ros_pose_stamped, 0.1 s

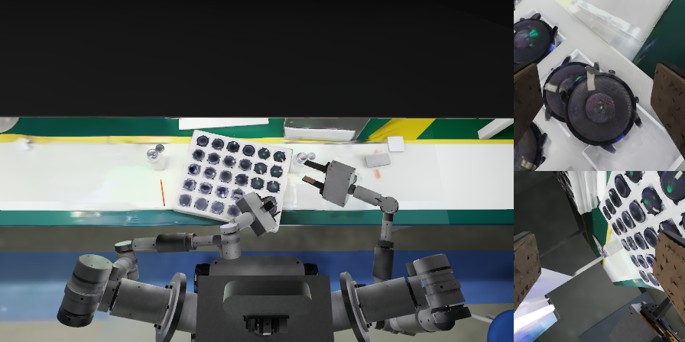R 414 -172 200, 49 82 -30, -52 0 -85, 64. L 310 -46 96, 41 -49 -77, -83 -56 -9, 60. Camera 13 31 1369, 32 -2 -95, 0 -100 2
right_pose: {position: {x: 0.4137, y: -0.1719, z: 0.2002}, orientation: {x: -0.708, y: 0.387, z: -0.020, w: 0.591}}
right_gripper: {position: 0.0642}
left_pose: {position: {x: 0.3096, y: -0.0460, z: 0.0956}, orientation: {x: 0.824, y: -0.456, z: 0.316, w: 0.121}}
left_gripper: {position: 0.0601}

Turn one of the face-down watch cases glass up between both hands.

right_gripper: {position: 0.0639}
left_pose: {position: {x: 0.3096, y: -0.0458, z: 0.0832}, orientation: {x: 0.824, y: -0.455, z: 0.315, w: 0.119}}
left_gripper: {position: 0.0594}
